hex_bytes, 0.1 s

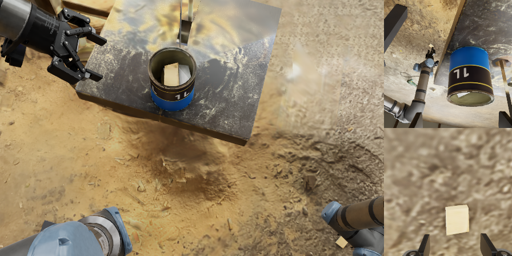R 667 1529 -51, -8 97 -21, 68 -10 -73, 62. L -159 729 333, 74 66 -13, 1 19 98, 88. Camera 1586, 4 97 25, 100 -4 0

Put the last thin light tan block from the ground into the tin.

8168138478237F97D338E800800800800800800000
